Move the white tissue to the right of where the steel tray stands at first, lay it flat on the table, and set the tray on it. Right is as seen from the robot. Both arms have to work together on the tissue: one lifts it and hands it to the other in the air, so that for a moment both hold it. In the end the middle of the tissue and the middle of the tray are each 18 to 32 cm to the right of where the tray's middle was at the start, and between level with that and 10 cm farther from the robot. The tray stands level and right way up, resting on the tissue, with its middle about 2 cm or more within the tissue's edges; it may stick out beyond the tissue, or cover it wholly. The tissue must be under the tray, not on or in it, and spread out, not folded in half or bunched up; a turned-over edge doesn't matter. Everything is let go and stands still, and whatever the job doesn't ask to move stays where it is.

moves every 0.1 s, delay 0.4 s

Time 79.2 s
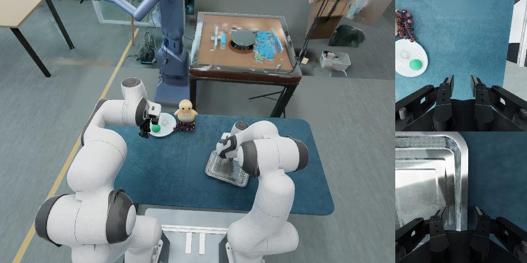C556 R553801403500600500534500594045e557653328 L436723393500600500495500400030e433636275

R501500499500500500481
R501500499500500500481
R501500499500500500481
hold
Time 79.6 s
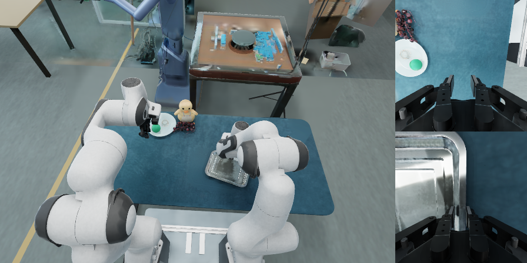C556 R553801403500600500534500594019e557653328 L436723393500600500495500400030e433636275

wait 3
R503494497494504504490
R504487494489508507490
R506481492484512511490
R505476493483513513490
R502473494483513514483
R499472494483513515484
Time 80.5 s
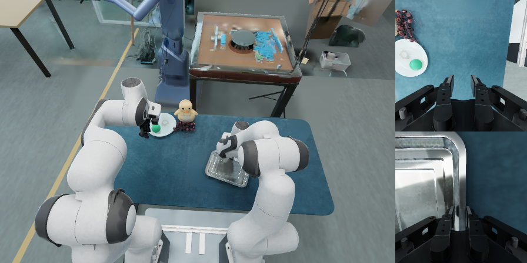C556 R554801403499600498536502593018e558653328 L436723393500600500495500400030e433636275

R497472494483512515485
R496472494483512515487
R495473495483513516488
R495474496482513516488
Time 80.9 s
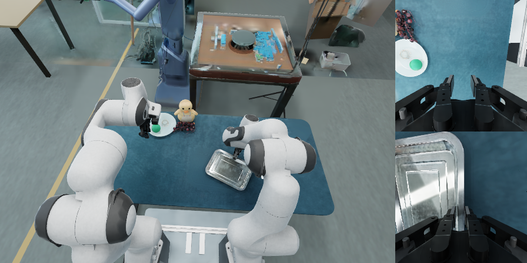C556 R558797400487598482548522585014e563652327 L436723393500600500495500400030e433636275

R495475497482514516489
R496476499482514515490
R496477500482515515491
R496477501481516515492
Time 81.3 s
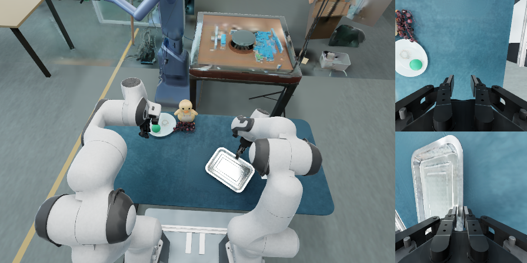C556 R559789396472591468555542572010e567653327 L436723393500600500495500400030e433636275

R495484504487512511493
R495491507492507507494
R492495507496504504495
R489494506497502503495
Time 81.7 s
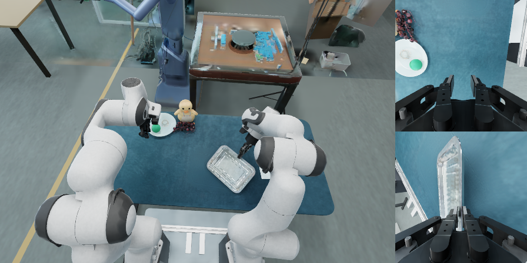C556 R561782393455579458556562555006e572655329 L436723393500600500495500400030e433636275

R488493505498502503495
R489492505498501503495
R491493504
R494496503
